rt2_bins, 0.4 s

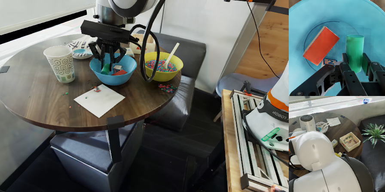R 644 88 45, 10 9 -99, 94 33 12, 28. Camera 342 534 359, 22 -73 -65, -93 -36 9

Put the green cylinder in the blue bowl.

0 128 127 128 126 131 127 255
